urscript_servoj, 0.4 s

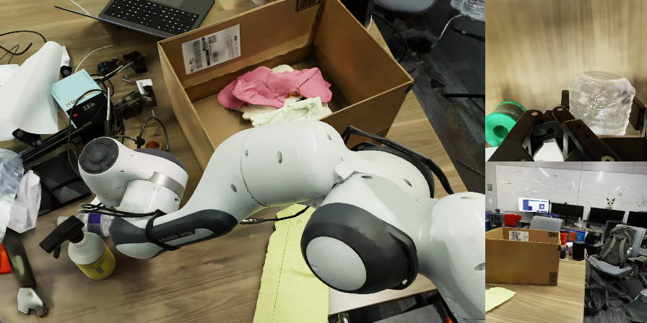R joints 27 63 24 -75 -36 133 -18, 538 510 41, 9 -2 -100, -98 18 -9, 59. Camera 93 372 996, 50 -11 -86, -23 -97 0
servoj([0.4667, 1.0950, 0.4154, -1.3079, -0.6215, 2.3189, -0.3100])
rq_move(83)

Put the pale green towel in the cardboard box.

servoj([0.4492, 1.0907, 0.4392, -1.3222, -0.5815, 2.2997, -0.3120])
rq_move(199)
